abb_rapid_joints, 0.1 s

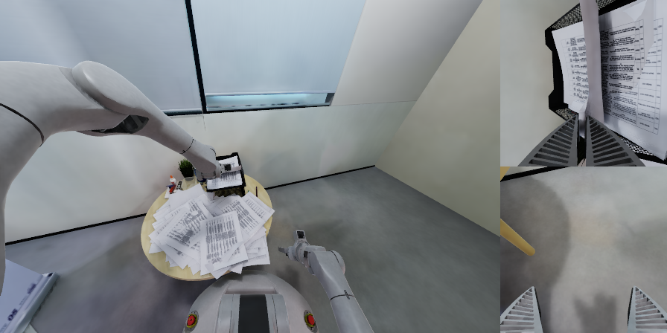R joints -67 1 1 -102 0 -55 0, 425 -227 -89, 49 0 -87, -2 -100 -1, 119. L joints -59 18 150 -92 -86 34 37, 737 233 243, 79 19 -58, -56 -13 -82, 8. Base. Camera 47 24 756, 82 -2 -58, -1 -100 2
T_ROB_R: MoveAbsJ [-67.4,1.1,0.5,-101.6,-0.1,-55.0,-0.3], vmax, fine, tool0;
T_ROB_R: g_MoveTo 118.5;
T_ROB_L: MoveAbsJ [-58.5,17.5,150.3,-92.5,-86.1,34.1,37.0], vmax, fine, tool0;
T_ROB_L: g_MoveTo 8.0;
Set_base [0.0,0.0,0.0];

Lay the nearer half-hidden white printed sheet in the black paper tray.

T_ROB_L: MoveAbsJ [-57.7,17.6,150.3,-93.2,-86.6,34.1,38.6], vmax, fine, tool0;
T_ROB_L: g_MoveTo 4.9;
